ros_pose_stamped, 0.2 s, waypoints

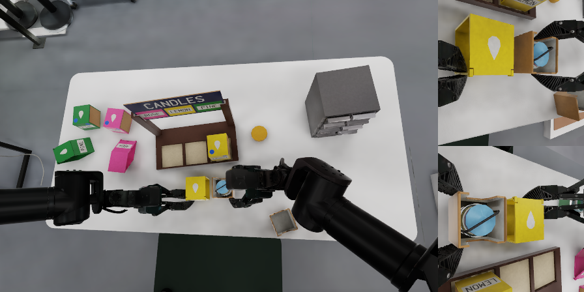R 373 -108 35, -4 64 -77, 100 6 0, 62. L 332 21 20, 4 -67 -74, -100 -7 1, 3. Camera 305 -201 861, 24 16 -96, 4 -99 -15
right_pose: {position: {x: 0.3731, y: -0.1079, z: 0.0355}, orientation: {x: -0.646, y: -0.684, z: -0.231, w: 0.248}}
right_gripper: {position: 0.0621}
left_pose: {position: {x: 0.3322, y: 0.0214, z: 0.0199}, orientation: {x: 0.684, y: -0.635, z: 0.260, w: 0.246}}
left_gripper: {position: 0.0030}

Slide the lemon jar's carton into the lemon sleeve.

right_pose: {position: {x: 0.3761, y: -0.0938, z: 0.0192}, orientation: {x: -0.644, y: -0.684, z: -0.231, w: 0.252}}
right_gripper: {position: 0.0549}
left_pose: {position: {x: 0.3330, y: 0.0219, z: 0.0192}, orientation: {x: 0.682, y: -0.635, z: 0.265, w: 0.246}}
left_gripper: {position: 0.0000}
